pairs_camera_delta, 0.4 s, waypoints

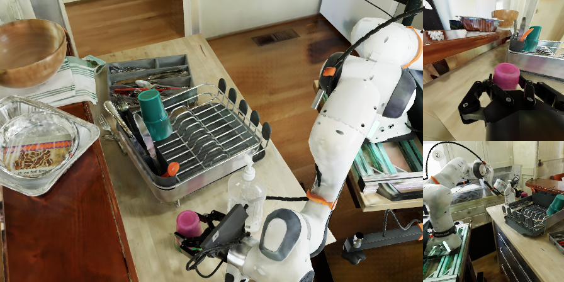R -64 215 1093, -75 -24 62, 62 -60 51, 66. Camera 1035, 0 -67 -74

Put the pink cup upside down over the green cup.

position x=-4 y=+12 z=+8 rotation rx=-1.1 ry=-0.9 rz=-0.6 grip=-39
